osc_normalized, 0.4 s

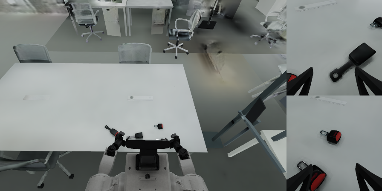R 428 -226 105, 82 34 -46, 39 -92 3, 72. L 443 171 101, 78 -42 -47, -48 -88 0, 71. Camera -43 25 1311, 62 -1 -79, 0 -100 1

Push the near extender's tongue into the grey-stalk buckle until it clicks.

[-0.051, 0.004, -0.061, -0.084, 0.081, 0.362, -0.60, 0.043, -0.143, -0.028, 0.072, 0.053, -0.346, -0.60]
